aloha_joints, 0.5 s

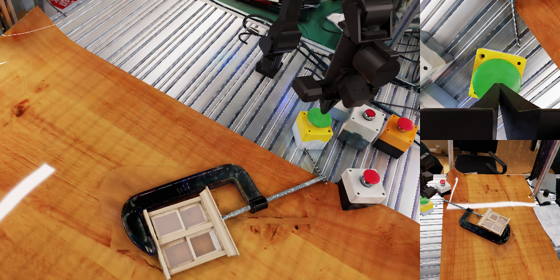R joints 48 83 63 -64 0 1, 179 195 115, 8 8 -99, 73 -69 1, 0. Camera 824 176 691, -57 -22 -79, -50 86 12
[0.833, 1.451, 1.102, -1.112, 0.008, 0.018, 0.00]

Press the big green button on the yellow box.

[0.840, 1.457, 1.071, -1.076, 0.009, 0.026, 0.00]
